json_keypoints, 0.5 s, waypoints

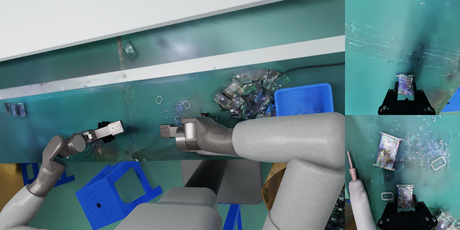R 266 -63 17, 0 0 -100, 100 -5 0, 34. L 265 359 16, 0 0 -100, -97 -23 0, 34. Camera 384 -231 895, -8 33 -94, -11 -94 -32
{"right": {"points": [265.9, -63.5, 137.3, 239.4, -61.6, 17.2, 292.8, -64.6, 17.3]}, "left": {"points": [264.8, 359.3, 136.5, 238.8, 352.6, 16.5, 291.1, 365.1, 16.5]}}

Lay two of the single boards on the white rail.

{"right": {"points": [267.5, -63.2, 151.9, 258.0, -62.4, 31.8, 278.0, -63.3, 31.9]}, "left": {"points": [266.8, 358.7, 150.2, 257.3, 355.9, 30.2, 276.7, 360.6, 30.2]}}
